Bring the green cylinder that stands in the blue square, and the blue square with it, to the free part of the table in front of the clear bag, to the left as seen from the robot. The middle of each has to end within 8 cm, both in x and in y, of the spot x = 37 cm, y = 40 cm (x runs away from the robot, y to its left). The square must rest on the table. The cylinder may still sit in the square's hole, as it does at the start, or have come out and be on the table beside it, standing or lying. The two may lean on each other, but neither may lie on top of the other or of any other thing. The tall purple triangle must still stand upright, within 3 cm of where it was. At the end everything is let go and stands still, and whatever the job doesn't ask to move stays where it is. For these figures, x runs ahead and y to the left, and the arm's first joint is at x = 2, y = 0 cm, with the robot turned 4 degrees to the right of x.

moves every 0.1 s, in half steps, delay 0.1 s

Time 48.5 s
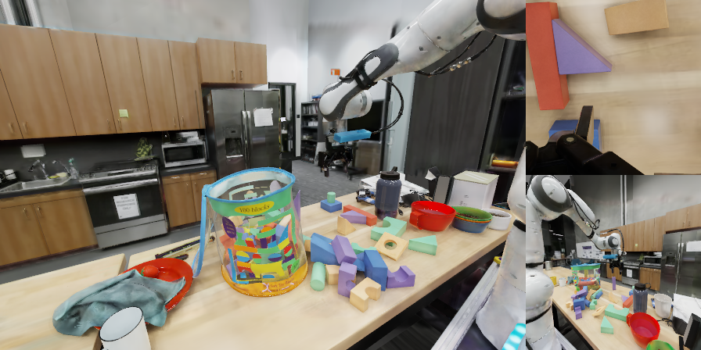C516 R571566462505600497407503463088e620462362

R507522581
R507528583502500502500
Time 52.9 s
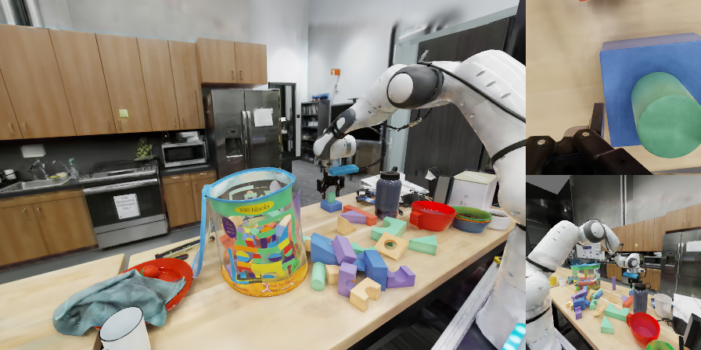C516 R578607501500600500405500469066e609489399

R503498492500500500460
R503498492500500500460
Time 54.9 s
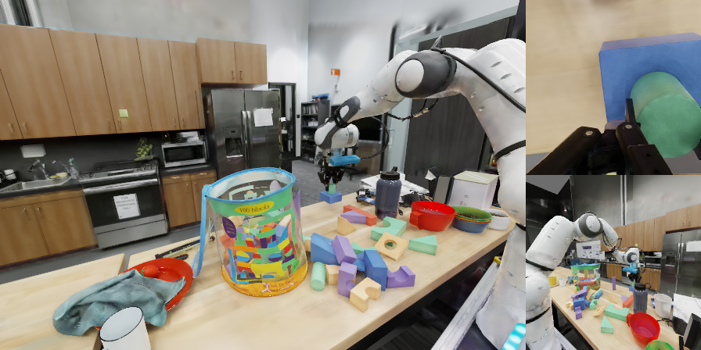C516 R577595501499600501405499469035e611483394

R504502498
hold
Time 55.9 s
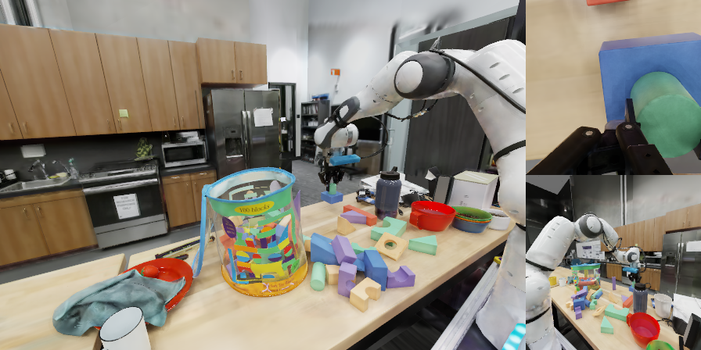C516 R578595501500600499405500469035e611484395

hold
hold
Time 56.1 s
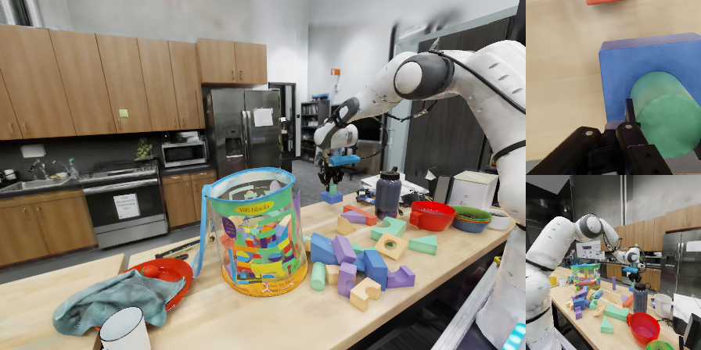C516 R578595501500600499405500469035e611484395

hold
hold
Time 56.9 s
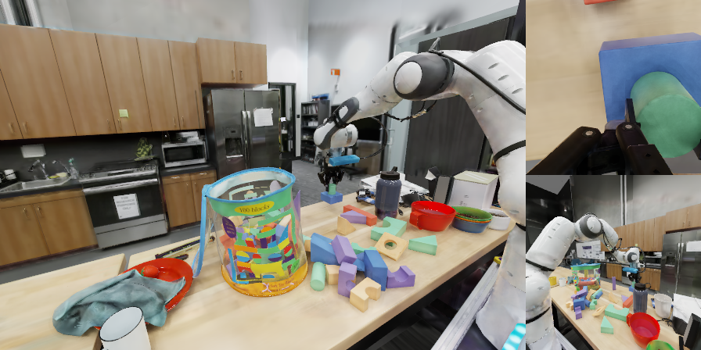C516 R577594500501600500405500469035e610483394

R496418427
R495402399500504502490
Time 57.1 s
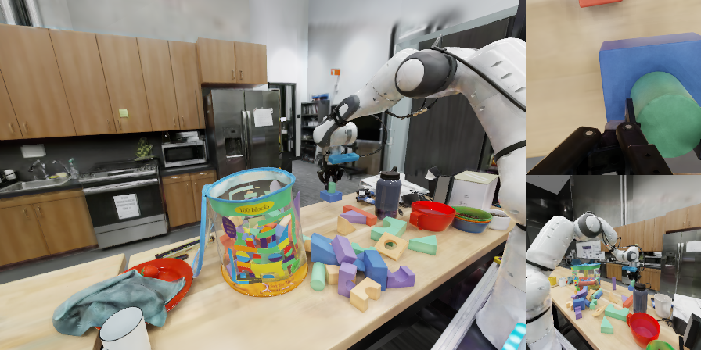C516 R576590498501600500404500470035e611481392

R497394381500504502490
R497398363500506500490
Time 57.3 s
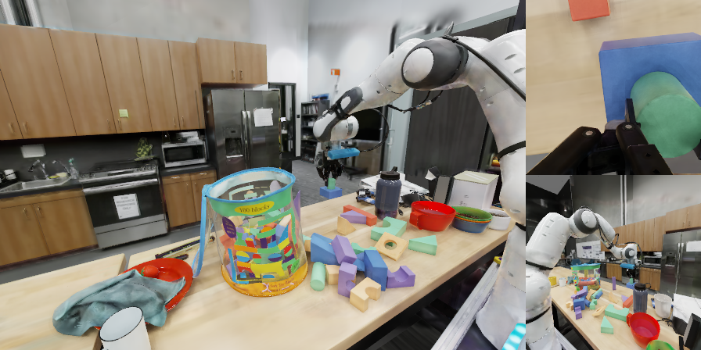C516 R574583493500600500404500471035e612476386

R498406353
R497426355500506500490
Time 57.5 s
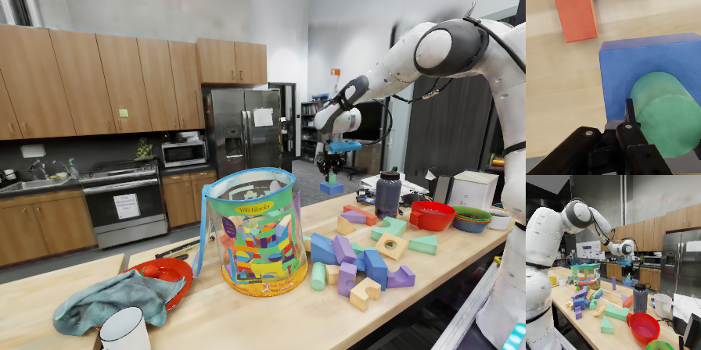C516 R573575485501600499404501473035e614470379

R499444363
R501458373
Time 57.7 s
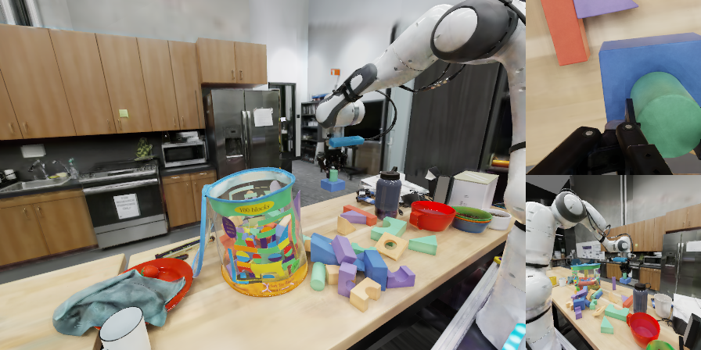C516 R572569476501600499403501474035e616466372

R501470377502504502490
R501476379
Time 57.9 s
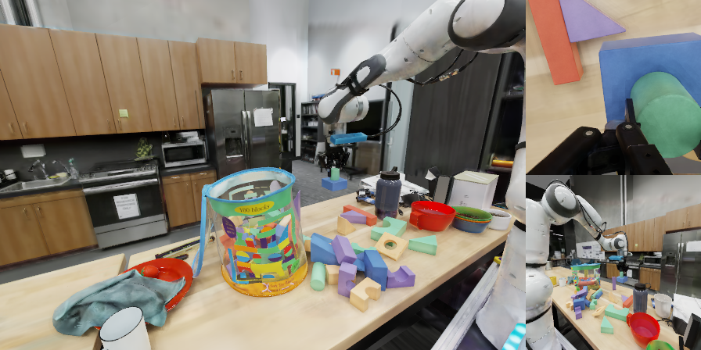C516 R571567468501600499403500475035e619463365

R499478381502504502490
R497484381
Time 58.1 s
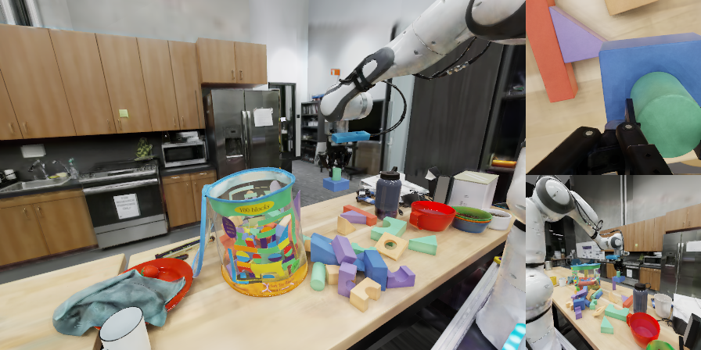C516 R571565461501600499403500476035e621461360

R497488381502504500490
R496492383
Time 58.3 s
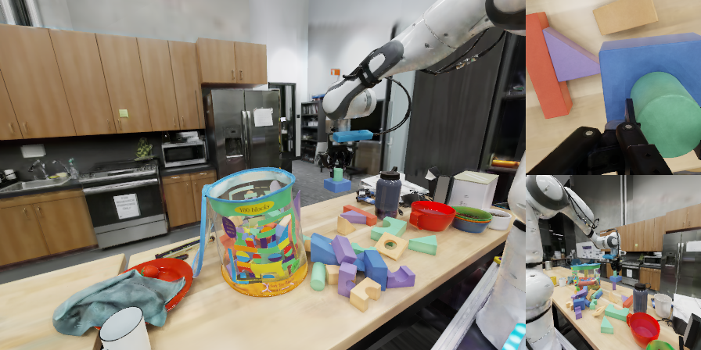C516 R569564454501600498403500477035e623460355

R496496383504504500490
R496498383
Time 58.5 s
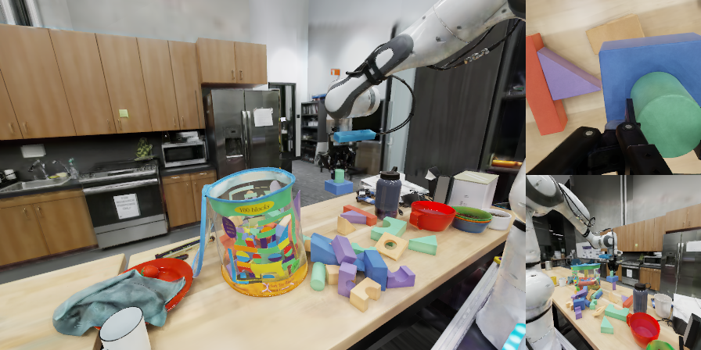C516 R568563446501600498402501478035e625459349

R498500385504504502490
R498500387504504502490
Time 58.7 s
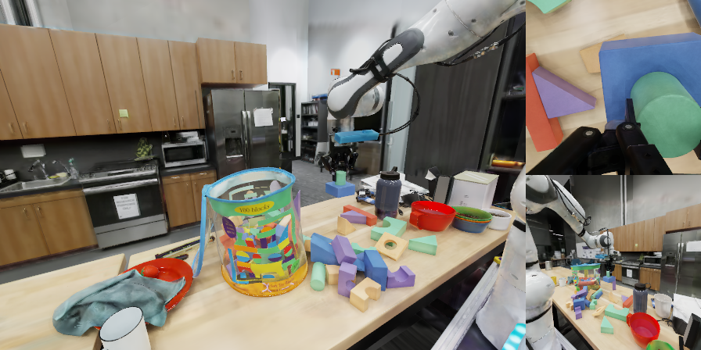C516 R567563439502600498402501479035e628458344

R496502387504504504490
R494502389504504504490
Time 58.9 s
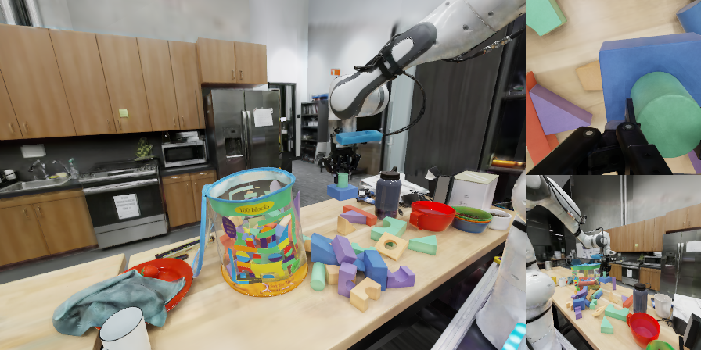C516 R567563430503600498402502480035e631458338

R492502387504504504490
R490502384503506506490
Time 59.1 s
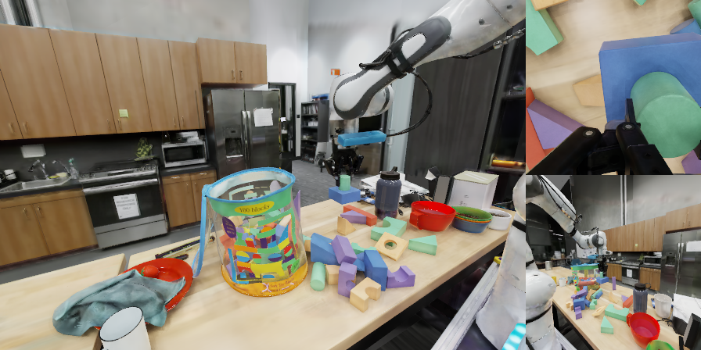C516 R566563423503600499402503481035e633458334

R490502384501506506490
R488502384501506508490
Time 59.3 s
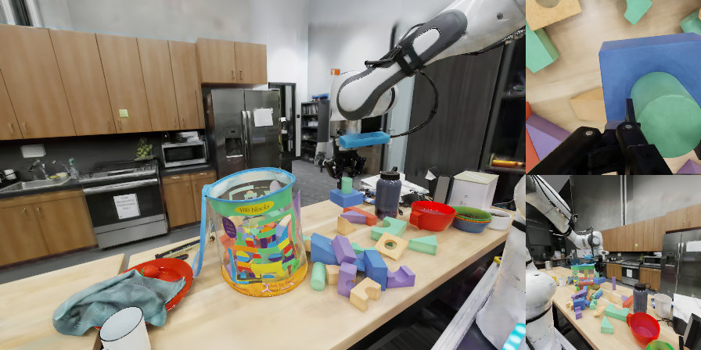C516 R565563418503600500402503481035e635459330

R486502384501506508490
R486504384499506506490
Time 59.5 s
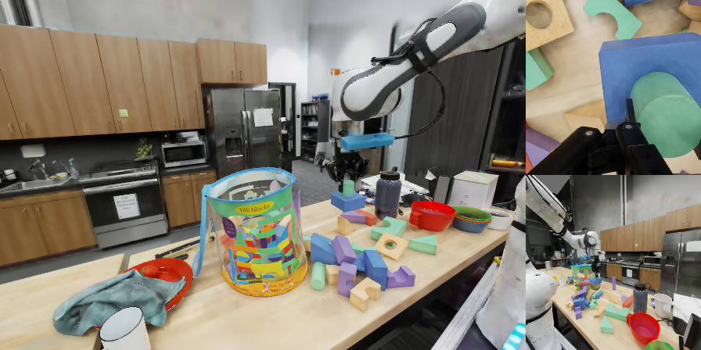C516 R563563410503600500402503482035e638459326

R484504386499504506490
R480506385499504506490
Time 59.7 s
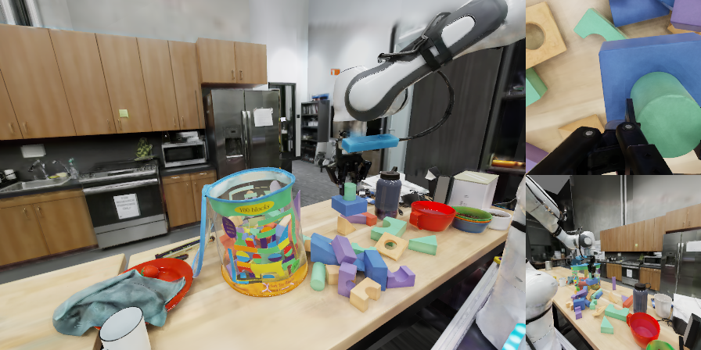C516 R562563403503600500401503483035e641460322

R478508389499504506490
R473510393499506506490
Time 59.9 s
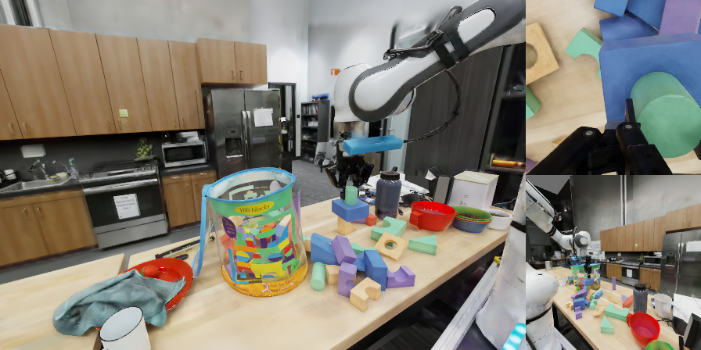C516 R559564394502600501401502484035e644462318

R471512396499506506490
R468512400499504506490
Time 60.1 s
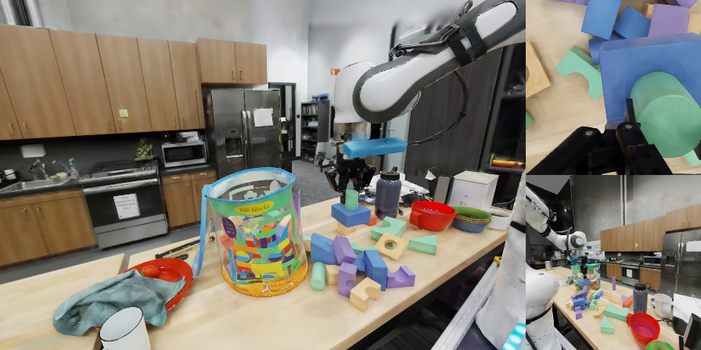C516 R556564387502600501401502485035e646463316

R460516403497504506490
R454518407498504504490
